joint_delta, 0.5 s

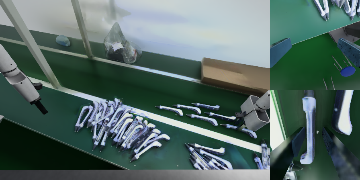R joints -12 37 -14 -59 96 67 -66, 424 -607 23, -1 0 -100, 95 -32 0, 34. L joints -142 -65 123 -106 -64 131 -16, 411 430 237, -6 -3 -100, -63 -78 6, 94. Torso joints 170. Base. Camera 59 0 709, 69 -1 -72, 0 -100 1

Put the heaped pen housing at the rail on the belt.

R542487498475500537510541 B500500500
